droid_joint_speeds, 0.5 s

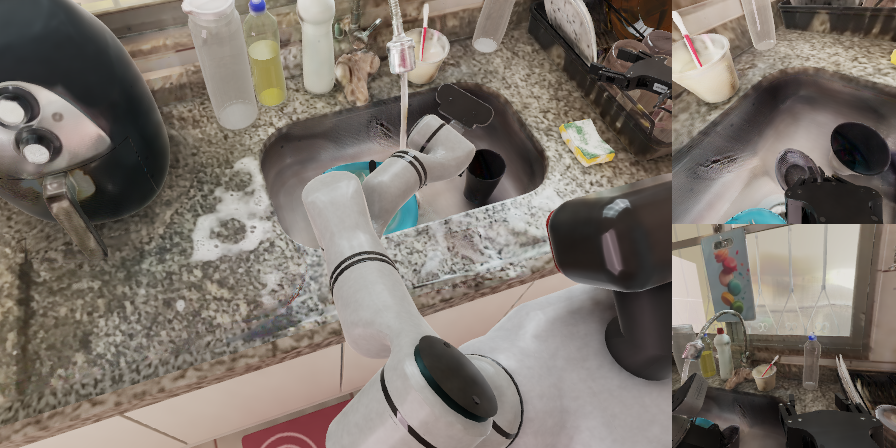R joints 2 110 -42 -122 -111 -77 151, 423 -330 338, 93 24 -28, 25 -97 -1, 64. L joints -74 -111 129 53 128 47 -187, 475 -101 103, 43 -42 -80, -80 -58 -12, 7. Camera -38 304 869, 49 -16 -86, -31 -95 0

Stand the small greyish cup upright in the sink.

[0.00, 0.00, 0.00, 0.00, 0.00, 0.00, 0.00, 0.00, 0.04, -0.14, 0.03, -0.26, -0.01, -0.20, 0.13, 1.00]
